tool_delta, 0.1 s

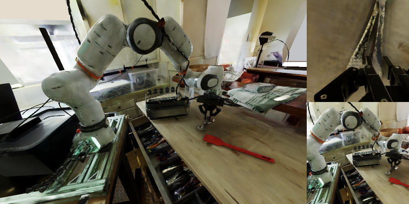R 333 438 571, -4 100 -6, -78 1 62, 19. Camera 451, -5 43 90, 99 11 0

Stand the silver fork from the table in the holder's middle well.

R502493480499500501481
